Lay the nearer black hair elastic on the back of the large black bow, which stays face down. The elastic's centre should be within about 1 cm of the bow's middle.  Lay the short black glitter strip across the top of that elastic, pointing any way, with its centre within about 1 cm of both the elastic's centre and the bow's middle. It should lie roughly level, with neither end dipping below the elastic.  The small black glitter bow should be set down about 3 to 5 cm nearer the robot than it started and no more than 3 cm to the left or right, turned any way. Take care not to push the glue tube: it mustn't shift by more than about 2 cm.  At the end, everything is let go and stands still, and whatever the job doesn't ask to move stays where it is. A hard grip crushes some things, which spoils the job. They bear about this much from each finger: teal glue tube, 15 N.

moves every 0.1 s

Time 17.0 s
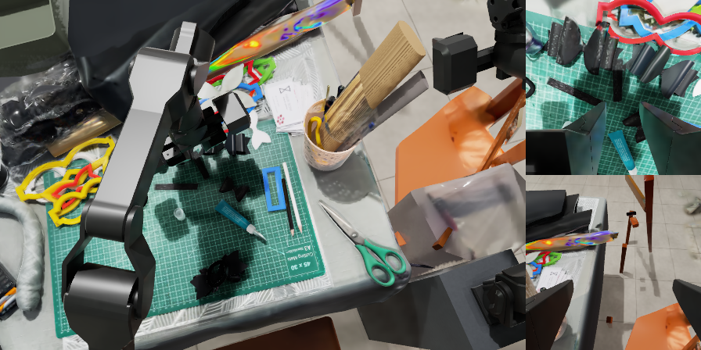C572 R566628345472565571593501536086 L471677319500600502587499550028

L500509500
L500518499
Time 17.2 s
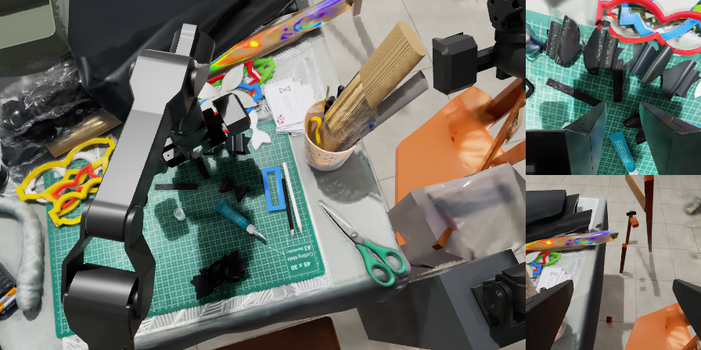C572 R566628345472565571593501536086 L471680319500600502587499550028

L500528498
L500532499
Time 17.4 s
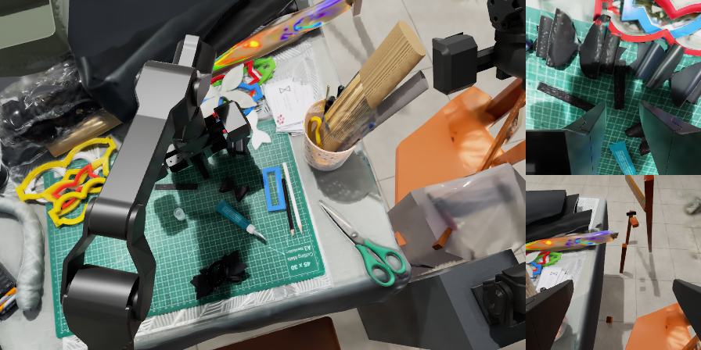C572 R566628345472565571593501536086 L471684318500600502587499550028

L500527500
L501521500
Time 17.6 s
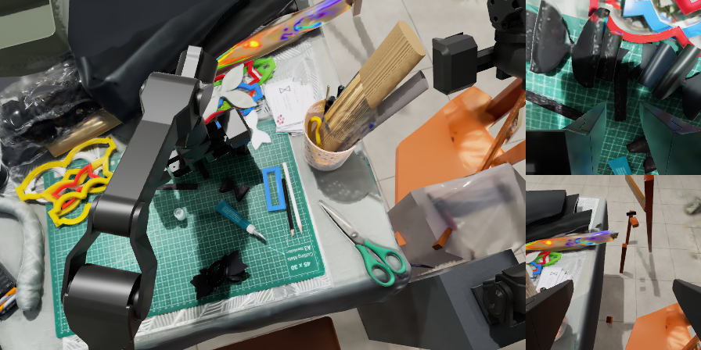C572 R566628345472565571593501536086 L471691318500600502587499550028

L500513501
L500509500
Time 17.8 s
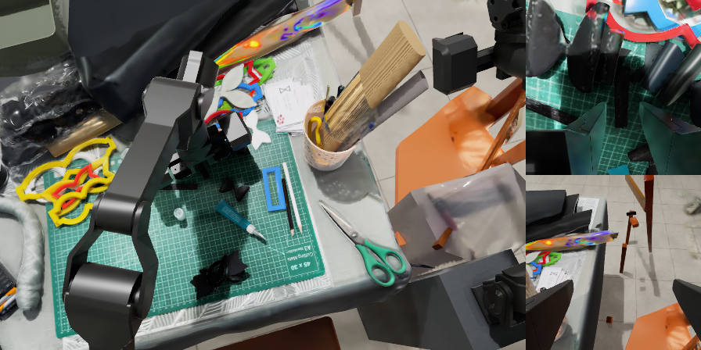C572 R566628345472565571593501536086 L471693318500600502587499550028

L501506500
L500506500
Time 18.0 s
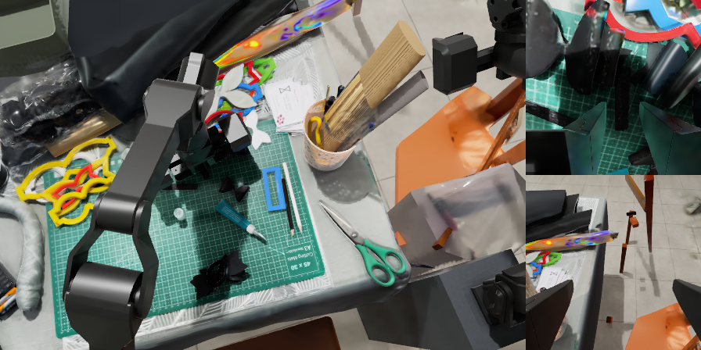C572 R566628345472565571593501536086 L471694318500600502587499550028

L500503500499500500495
L500501500499500500495
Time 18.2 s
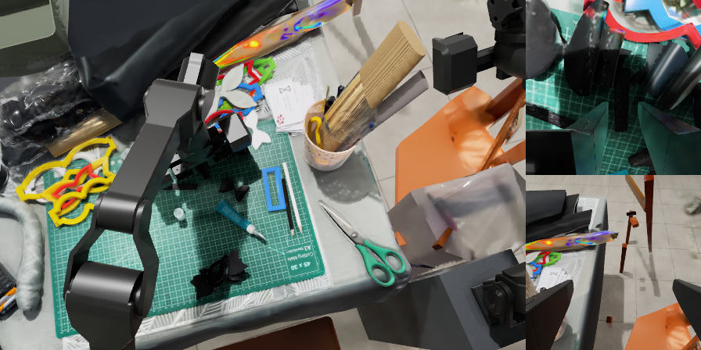C572 R566628345472565571593501536086 L471694318500600502587499550022

L500500500500500500495
L500501500500500500495
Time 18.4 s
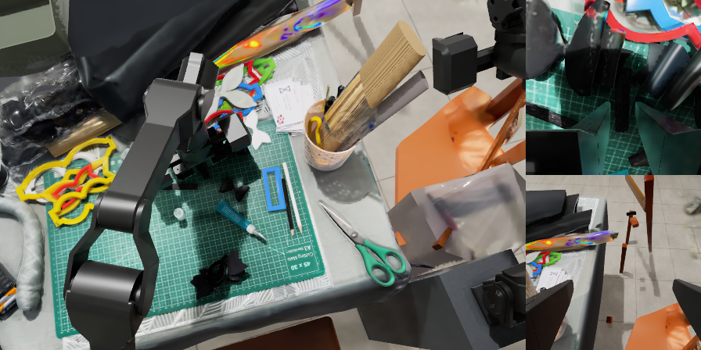C572 R566628345472565571593501536086 L471694318500600502587499550018

L499502499500500500495
L499500500500500500495
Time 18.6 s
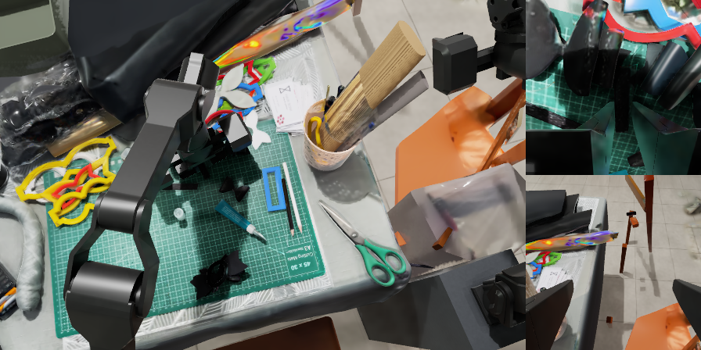C572 R566628345472565571593501536086 L471694318500600502587499550014

L500502499499500500495
L501500500500500500495
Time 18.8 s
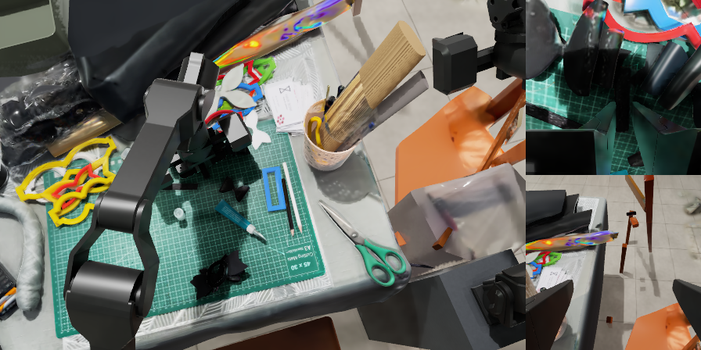C572 R566628345472565571593501536086 L471694318500600502587499550012

L500501500500500500495
L500500500500500500495
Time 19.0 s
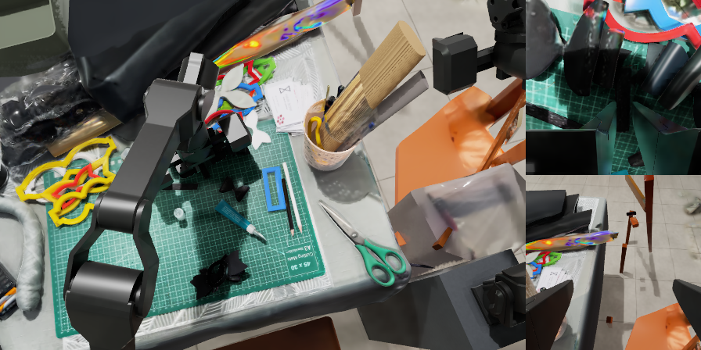C572 R566628345472565571593501536086 L471694318500600502587499550011

L500500500500500500495
L500501500500500500509
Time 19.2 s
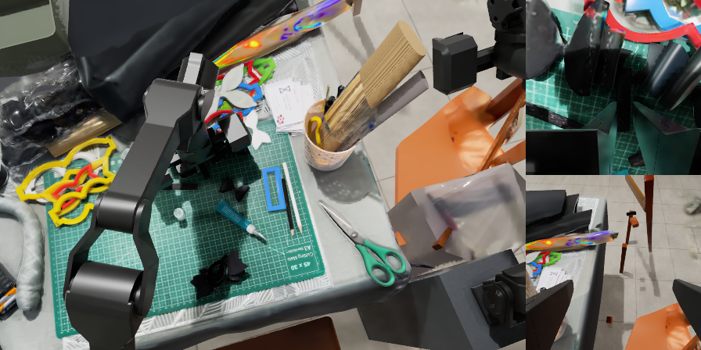C572 R566628345472565571593501536086 L471694318500600502587499550010

hold
hold
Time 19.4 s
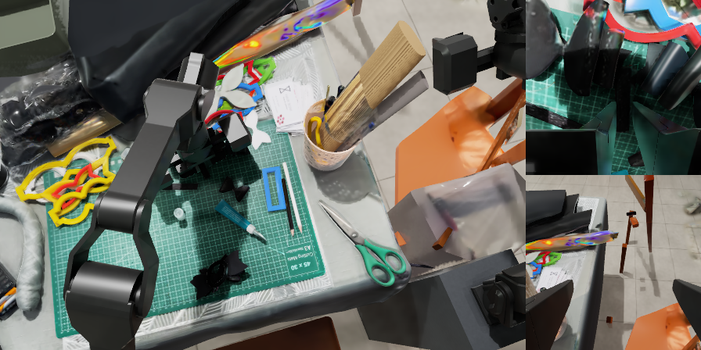C572 R566628345472565571593501536086 L471694318500600502587499550011

hold
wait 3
L501496496
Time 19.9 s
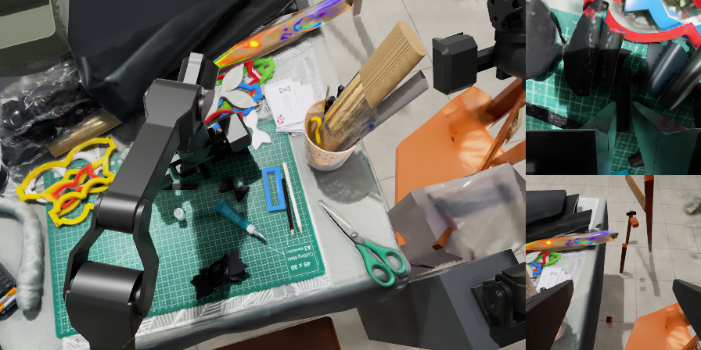C572 R566628345472565571593501536086 L471694318500600502587499550011

L501492493498500500500
L502477491
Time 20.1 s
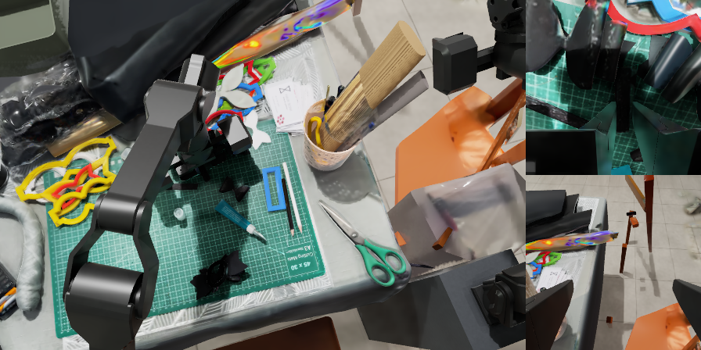C572 R566628345472565571593501536086 L471693317500600500587500549011

L502462493
L505462475
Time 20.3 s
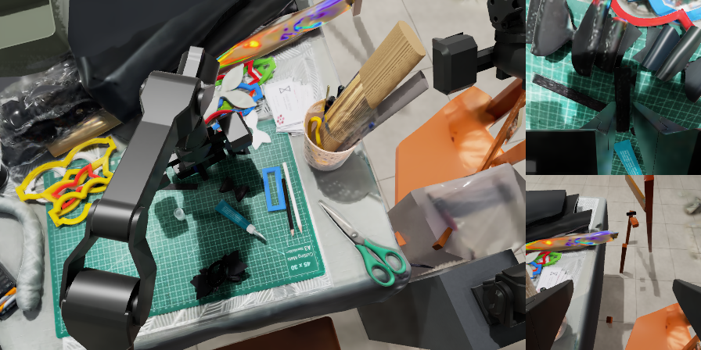C572 R566628345472565571593501536086 L472685314500600500587500549011

L509470457
L512485444
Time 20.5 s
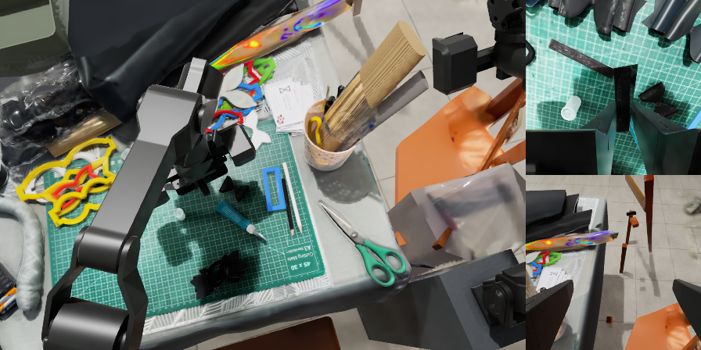C572 R566628345472565571593501536086 L474680304500600499587501549011

L513493442
L512498440
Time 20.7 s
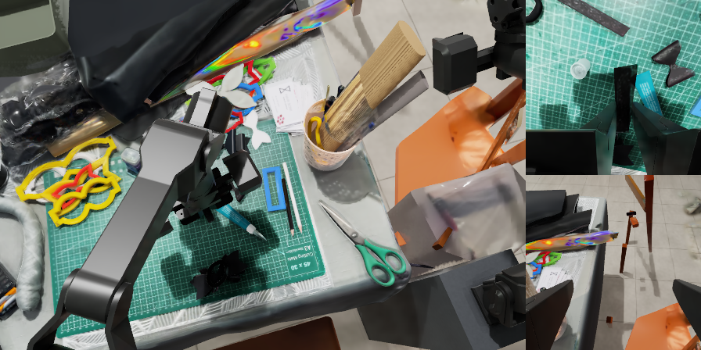C572 R566628345472565571593501536086 L476679292500600500587500549011

L513498441
L512498447
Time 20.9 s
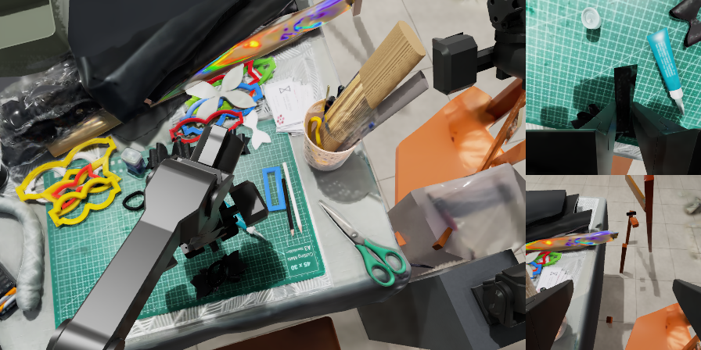C572 R566628345472565571593501536086 L479679280500600500587500549011

L510498454
L507498468
